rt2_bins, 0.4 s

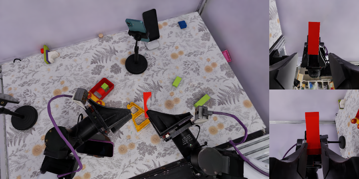R 239 -87 276, 97 23 -3, -2 -5 -100, 25. L 262 -14 275, 35 -94 1, 1 2 100, 57. Camera 149 -6 782, 33 -10 -94, -30 -95 0

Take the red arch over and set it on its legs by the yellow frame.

0 126 130 127 130 127 130 255 129 122 123 131 130 127 96
